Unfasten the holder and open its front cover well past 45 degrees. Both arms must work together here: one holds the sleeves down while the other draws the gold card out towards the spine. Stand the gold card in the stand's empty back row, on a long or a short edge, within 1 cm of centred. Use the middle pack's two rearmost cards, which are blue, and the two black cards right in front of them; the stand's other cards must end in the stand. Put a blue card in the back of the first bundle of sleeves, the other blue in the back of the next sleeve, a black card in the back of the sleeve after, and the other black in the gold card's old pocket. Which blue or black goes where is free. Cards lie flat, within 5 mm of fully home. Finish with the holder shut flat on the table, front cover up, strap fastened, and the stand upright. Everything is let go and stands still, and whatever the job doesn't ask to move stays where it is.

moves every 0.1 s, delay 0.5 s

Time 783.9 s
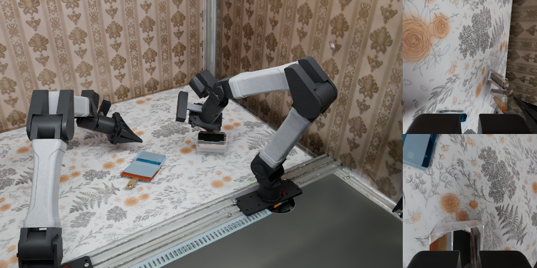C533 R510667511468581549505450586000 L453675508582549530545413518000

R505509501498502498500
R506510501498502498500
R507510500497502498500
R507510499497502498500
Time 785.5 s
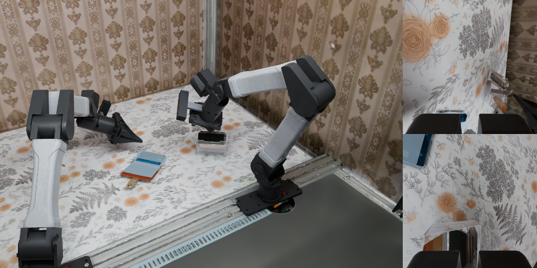C533 R510668513469582549506451587000 L453675508582549530545413518000

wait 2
R500501500
R500502500
R500502500
hold
R499501501
R499501501
R499501502
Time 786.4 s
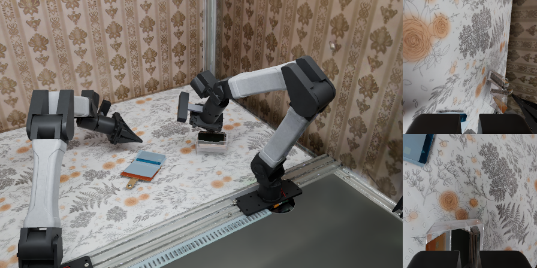C533 R511669513470582548505451587000 L453675508582549530545413518000

R498501502
R498502502
R499502501
R499502501
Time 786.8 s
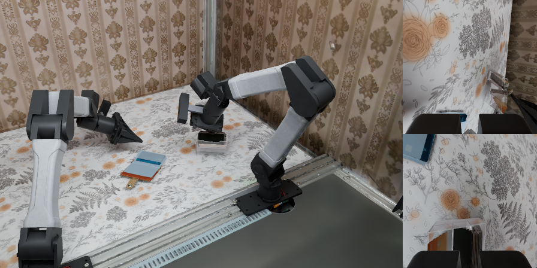C533 R511669512470583548505452587000 L453675508582549530545413518000

hold
hold
hold
hold
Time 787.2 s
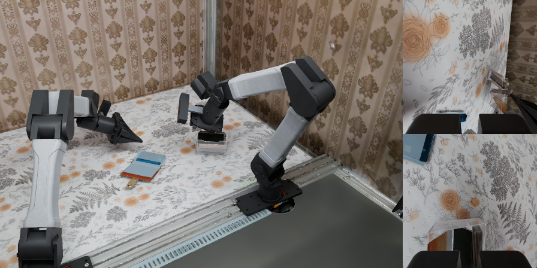C533 R511670512470582548505451587000 L453675508582549530545413518000

hold
hold
hold
hold
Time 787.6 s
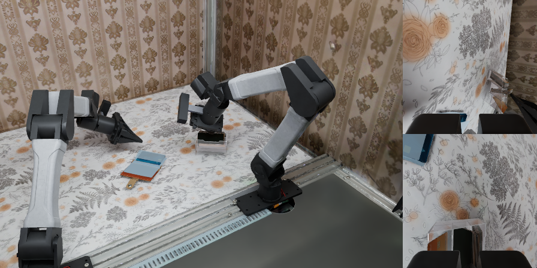C533 R511670513469582548506451587000 L453675508582549530545413518000

R501500499
R500499499500500500500
R500497500
R500496500501500501500
R500495500
R500494500502500502500
R501494501
R502494501502501502500
R503494502501502502500
R504494503501503501500
R505494503501503501500
R505494503502503501500
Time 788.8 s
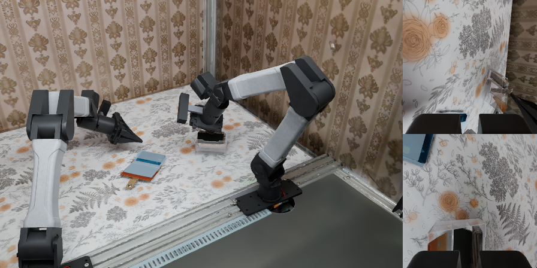C533 R511670513469582549506451587000 L453675508582549530545413518000

R504495503501503501500
R504496502
R503497502
R503497501501501500500
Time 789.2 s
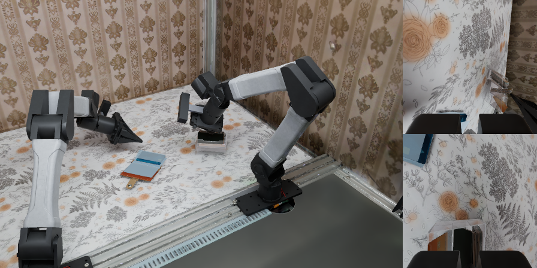C533 R511670513468582548506451587000 L453675508582549530545413518000

R502497501
R502497501
R502497501
R502497501
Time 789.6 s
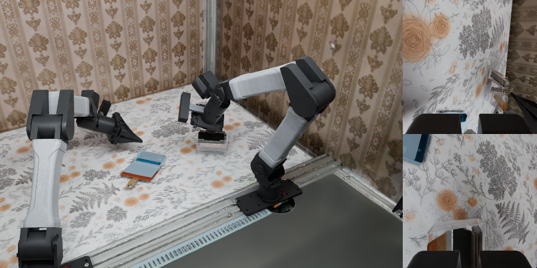C533 R512670513469582549507451587000 L453675508582549530545413518000

R502497501
R502497501
R502497500
R501497500
R501498500
R500498500
R500498500
R500498501
R500498501
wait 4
R499500500
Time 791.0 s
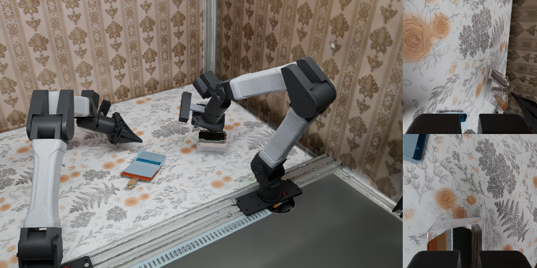C533 R512669514469581549508451587000 L453675508582549530545413518000

R499501500499500500500
hold
R499502500
R499502500
R499502500
R499502500
R499502500
R499502500
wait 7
R498500499
R497500498500499499500
R497500498
R496500497
R496500497500498500500
R495500497
R494500497
R494500496500497500500
R493500496499497500500
R493500495499497500500
R492500495500497500500
R492500495500497500500
R493500495499497500500
R494500496
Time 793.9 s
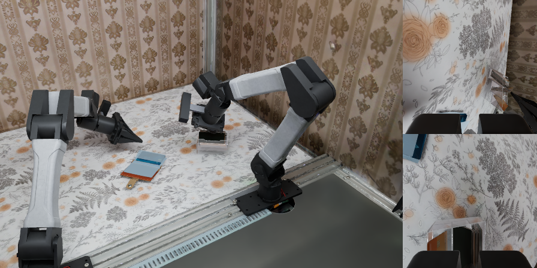C533 R512670514470582549508450587000 L453675508582549530545413518000

R494499497
R495498497
R496497498
R497497499
R498497500
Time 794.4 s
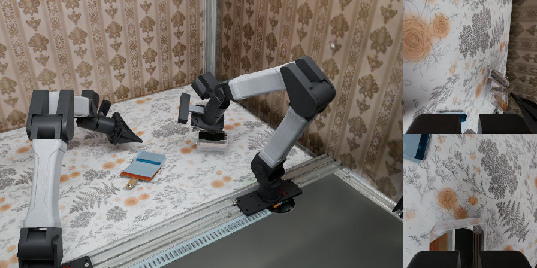C533 R512670513470582549506451587000 L453675508582549530545413518000

R498496501
R499496501
R498496501
R498496502
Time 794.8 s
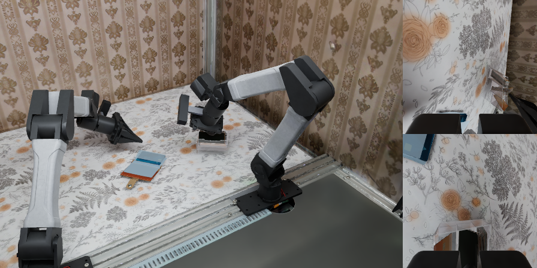C533 R511671512470583548505451587000 L453675508582549530545413518000

R498496502
R499497502
R499498501
hold
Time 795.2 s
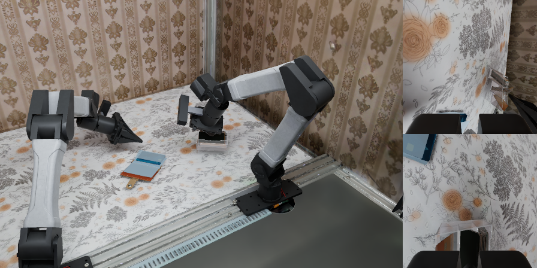C533 R511671512470583547504452587000 L453675508582549530545413518000

hold
R500497500
R500495500
R500494500
R500494500
R502496500499500500500
R503498501496501500500
R504499501495501500500
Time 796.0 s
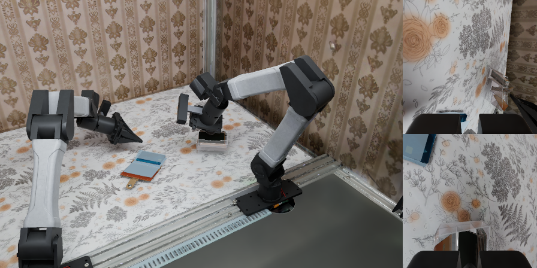C533 R510670512469582548505451587000 L453675508582549530545413518000

R504500502494501501500
R505503503493501500500
R504504504492501499500
R503505504492500499500
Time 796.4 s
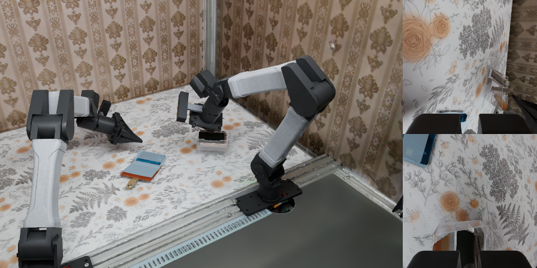C533 R510668512469583547504452588000 L453675508582549530545413518000

R502505505492500499500
R503505504492499499500
R502505505492499499500
R503506503494499499500
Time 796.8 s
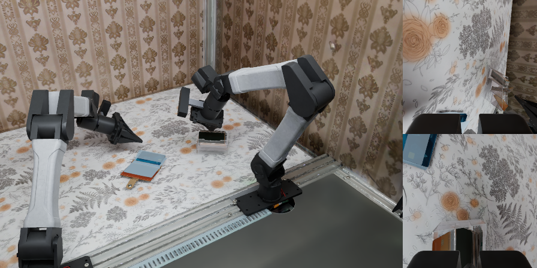C533 R511666512468584544506456589000 L453675508582549530545413518000

R502507502496499499500
R503509501
R504509501
R505509501
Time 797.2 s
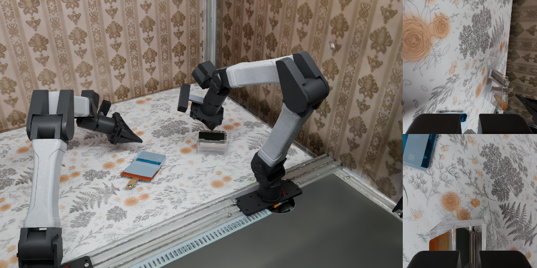C533 R511666513468587538507463592000 L453675508582549530545413518000

R505508502
R505508502
R505508502
R505508502
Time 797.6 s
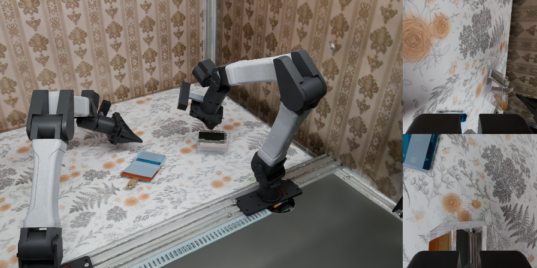C533 R510666514467588534507466594000 L453675508582549530545413518000

R504507501
R503504500
R502503500
R501503499
R501503499
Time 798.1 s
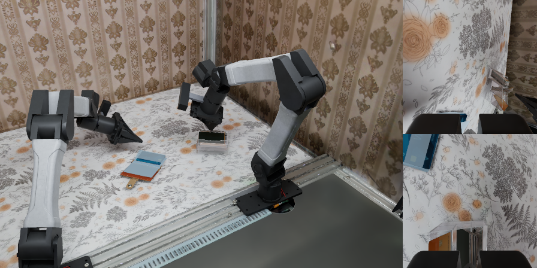C533 R511667514467588534507467594000 L453675508582549530545413518000

R501502499
R501502499
R501502499
R501502499
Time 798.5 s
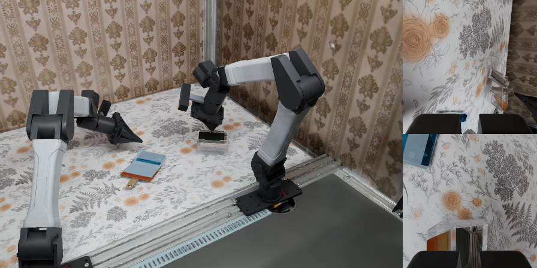C533 R511667514468589533506467594000 L453675508582549530545413518000

R501502499
R501502499
R501502498
R501502499
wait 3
R500501500
R500502499
R500502499
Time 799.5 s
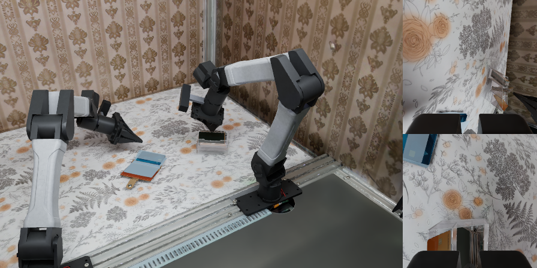C533 R512668514469589533506467594000 L453675508582549530545413518000

R500502499
R500502500499500499500
R500502500
R500502500
R500501500
R500502500499500499500
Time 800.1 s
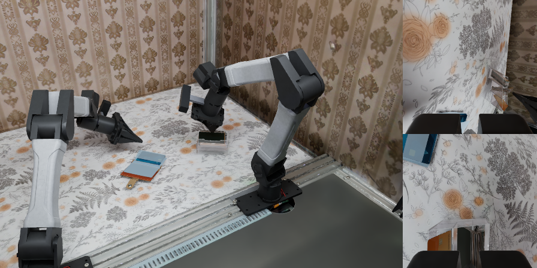C533 R512669514469589533506468594000 L453675508582549530545413518000

R500503499
R500503499
R500504499498500498500
R500504499
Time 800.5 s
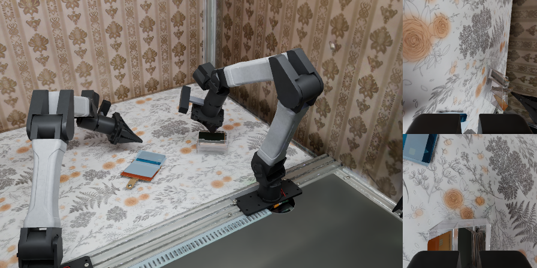C533 R512669514469590532506468595000 L453675508582549530545413518000

R500503499
R500503499
R500504499
R500503499
R500503499
R500503499
R500503499
R500503499
R500503499
R500503499
R500503499
R500503499
R500503498
R500503498
R500503497
R500503496
R500503495
R500503495
R500503494
R500503493
R500503493
R501503493
R501503492
R501503491
R501503490
R501503490
R501503490
R501503490
R501503490
R501503491
R501503494
R501503496
R501503497
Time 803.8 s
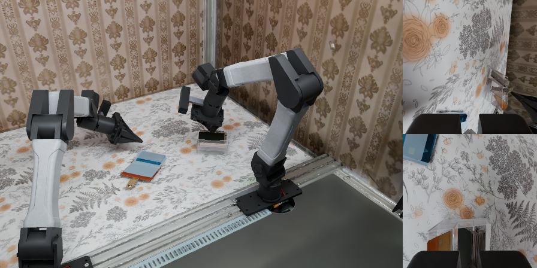C533 R512669514470590532506468594000 L453675508582549530545413518000

R501503498
R501503498
R501503498
R501503498
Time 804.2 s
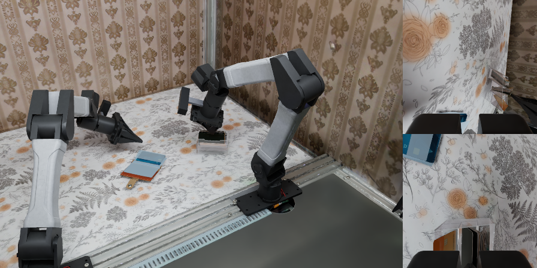C533 R511669512470590532506468595000 L453675508582549530545413518000

R501503498
R501503498
R501503499
R501503499
R501503499
R501503499
R501503498
R501503497
R501503496
R501503496
R501503496
R501503497
R501502497
R501503497
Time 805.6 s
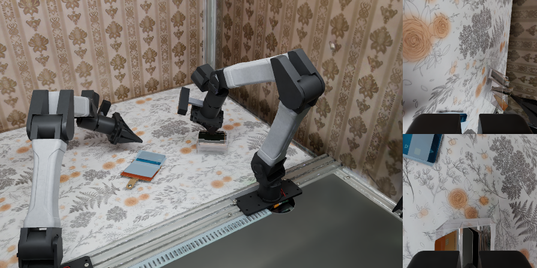C533 R511670512470590532506468595000 L453675508582549530545413518000

R501503497
R501502497
R501502497
R501502497
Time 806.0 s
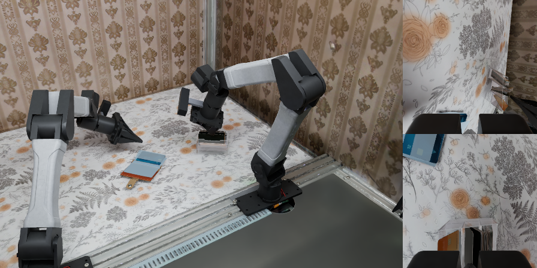C533 R511670511470590532506469595000 L453675508582549530545413518000

R501502498
R501502499
R502500500501501500500
R502498501502501500500
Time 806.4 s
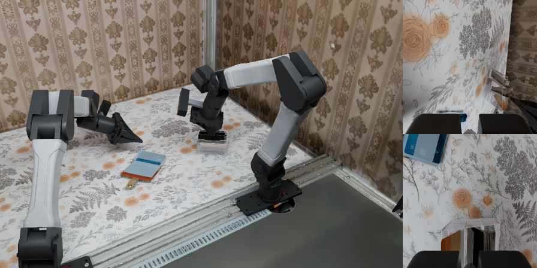C533 R511670510470590531506469595000 L453675508582549530545413518000

R502496503503501501500
R502495504503501501500
R501493505504500501500
R500492506504500502500
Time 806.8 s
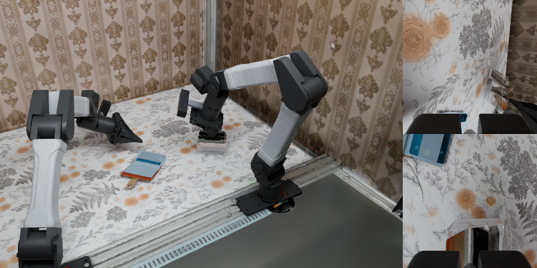C533 R511670508470591530506470595000 L453675508582549530545413518000

R500492505504500501515
R500492505504501501515
R499492505505501501511
R497491506505500502500
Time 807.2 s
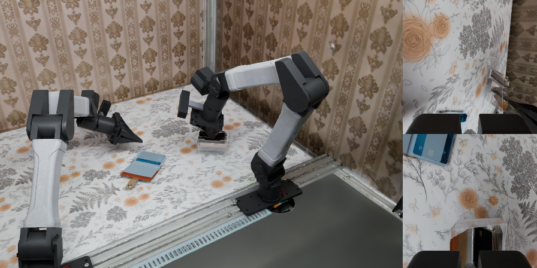C533 R511670507470590530506471595000 L453675508582549530545413518000

R497490507505500502500
R497490508505500502500
R497490508505500502500
R497490508505500502500
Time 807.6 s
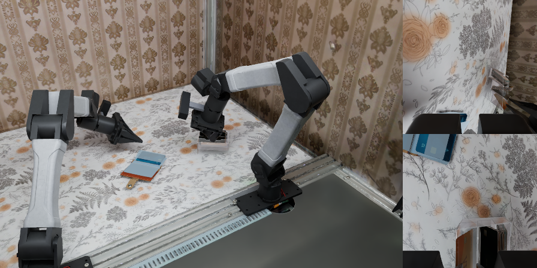C533 R512671506470591529506471596017 L453675508582549530545413518000

R497490508505500502500
R497490508505500502500
R497490507505500502500
R497492507504500502500
R497494506503500501500
R498496504
R498496503
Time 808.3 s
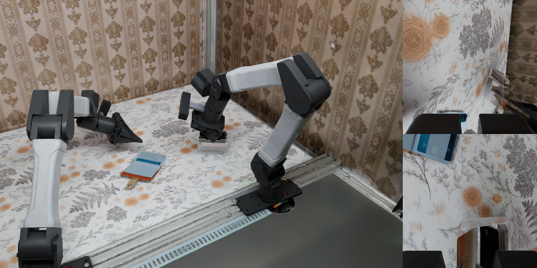C533 R512671506470591529506471596016 L453675508582549530545413518000

R498496503
R497496503
R497496503
R497496503
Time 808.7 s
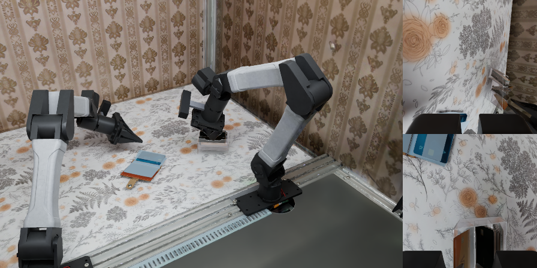C533 R512670507469590532507469595016 L453675508582549530545413518000

R498497502
hold
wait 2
R500501501
R500502501
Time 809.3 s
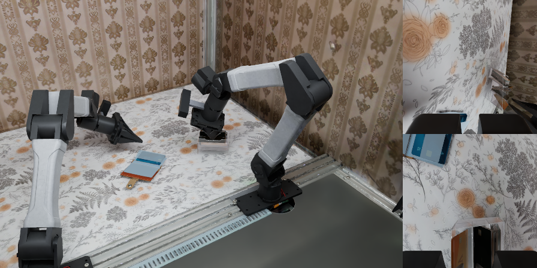C533 R512669507469589533507468594016 L453675508582549530545413518000

R500502502
R501503502
R501505502
R501506502
R501508501
R502509500
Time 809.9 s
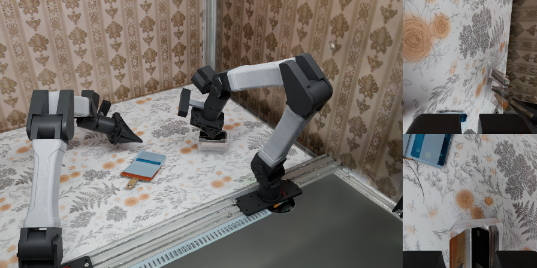C533 R511668508468589533506467594016 L453675508582549530545413518000

R503510500
R504512499
R505513499497501499500
R506514498497501498500
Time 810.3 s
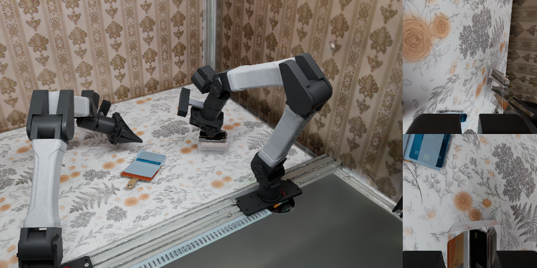C533 R510668508467588534506466594016 L453675508582549530545413518000

R508515496496501498500
R508515495495501497500
R509515494495501497500
R509515494495501497500
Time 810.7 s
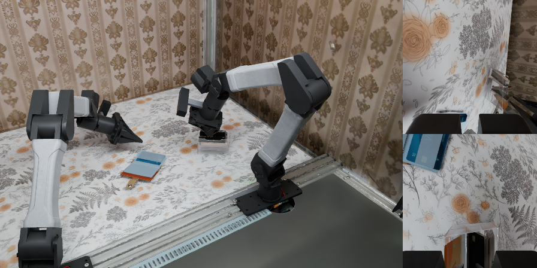C533 R509668510466587535506464593016 L453675508582549530545413518000

R508514494496501498500
R508513494496501498500
R505509495497500498500
R501504498
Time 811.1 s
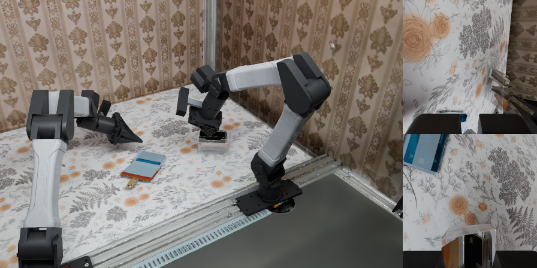C533 R509668510466587536506464593016 L453675508582549530545413518000

R500502498
R500501498
hold
hold
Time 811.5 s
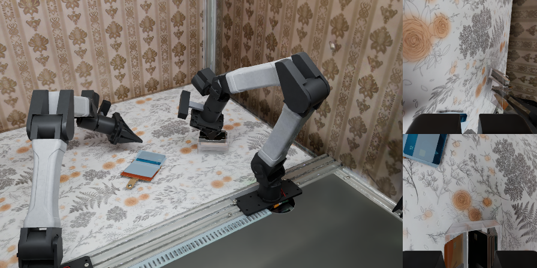C533 R511671510469589534506466594016 L453675508582549530545413518000

hold
R500500499500500500495
R500500499500500500495
R500500500500500500494
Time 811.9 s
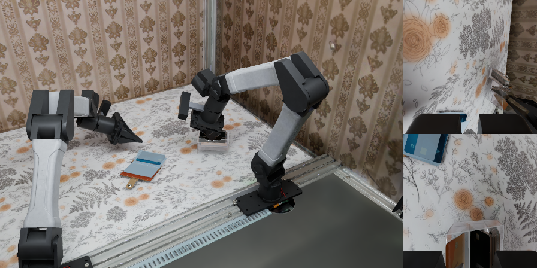C533 R511672509469589533506467594016 L453675508582549530545413518000

R500500500500500500495
R500499500500500500495
hold
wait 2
R500500500500500500505
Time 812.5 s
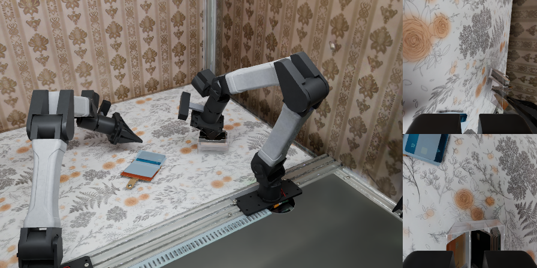C533 R511672509469589533506467594003 L453675508582549530545413518000

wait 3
R500498500
R500496499
R500495499
R500493500
R499491500
R498489501
R497486502
R496483503503501503500
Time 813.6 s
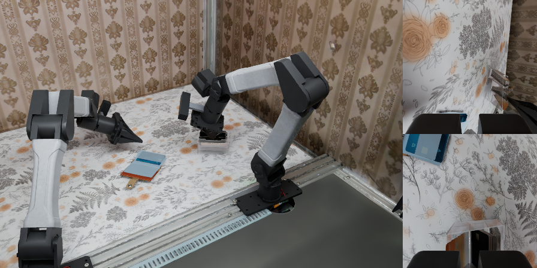C533 R512672509469589533506467594000 L453675508582549530545413518000

R495480504503501503500
R494477505504501504500
R492475506505500504500
R492475506505500505500
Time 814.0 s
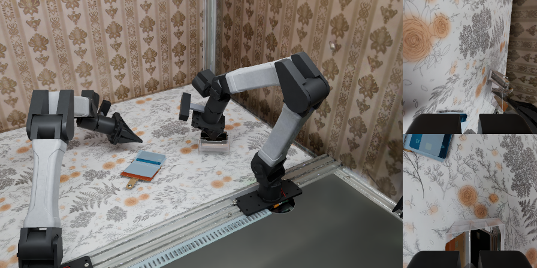C533 R513672508471591531505469595000 L453675508582549530545413518000

R491473506505501505500
R491472506505501505500
R491471506505501505500
R492471506505501504500
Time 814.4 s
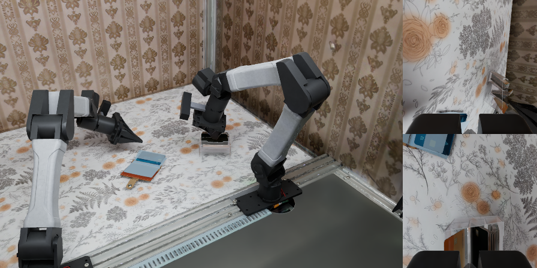C533 R514670506472591529504471596000 L453675508582549530545413518000

R492471505505501504500
R491471505505501504500
R491471504505501505500
R491471504505501505500
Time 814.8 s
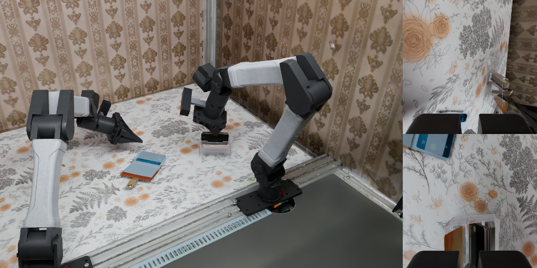C533 R514666506472591529505471595000 L453675508582549530545413518000

R492475504505501505500
R492480505505500504500
R493484505505500504500
R493485504505500504500
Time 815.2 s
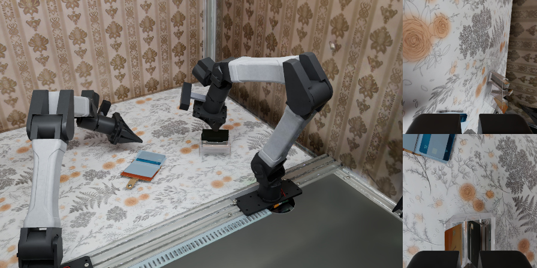C533 R514662506472592529505471596000 L453675508582549530545413518000

R493485505505500504500
R493486505504500504500
R494488504504501503500
R496492503503501502500
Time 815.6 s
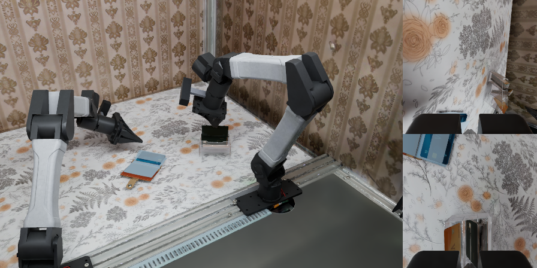C533 R514659506471591530505471595000 L453675508582549530545413518000

R498496502
R500498503
R500499503
R500499502
